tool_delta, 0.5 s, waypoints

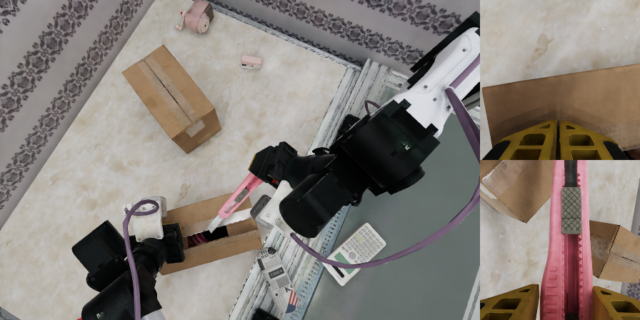R 34 490 79, -57 81 15, -72 -58 39, 34. L -164 591 -28, 9 90 42, 98 -17 13, 0. Camera 767, -2 98 21, 100 2 0

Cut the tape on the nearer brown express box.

R511471524520510549466 L493492518502494498500
